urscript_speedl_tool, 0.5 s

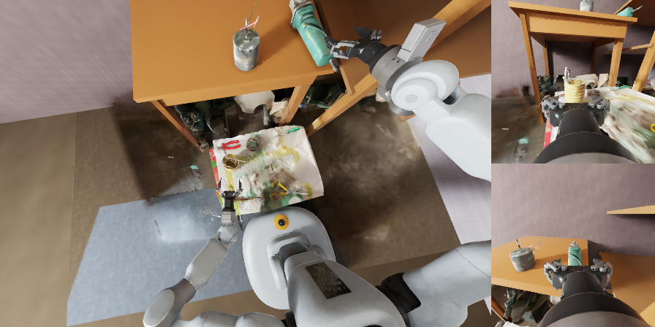R 289 397 494, -31 33 89, 94 0 33, 101. L -86 906 109, 0 21 98, 100 -1 0, 101. Camera 1022, 0 98 21, 100 0 0

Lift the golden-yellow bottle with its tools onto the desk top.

speedl(in_tool([0.000, 0.001, 0.000, 0.00, 0.00, 0.00]), a=5) # right
rq_move(1) # right
speedl(in_tool([-0.002, 0.003, 0.079, 0.00, 0.00, 0.00]), a=5) # left
rq_move(0) # left
